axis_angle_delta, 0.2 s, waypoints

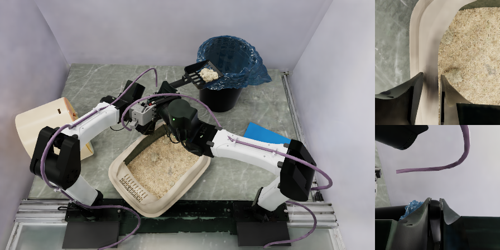R 323 53 353, 86 51 -6, 12 -8 99, 11. L 296 114 113, 24 -50 -83, -73 -65 18, 21. Camera -182 -1 965, 51 -3 -86, -1 -100 3

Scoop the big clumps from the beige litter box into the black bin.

right position: 2.9 -1.7 2.2; rotation: 0.94 0.35 0.02 4.2; gripper: 0.0
left position: -0.3 0.5 -0.8; rotation: 0.87 0.49 -0.08 1.4; gripper: 1.2
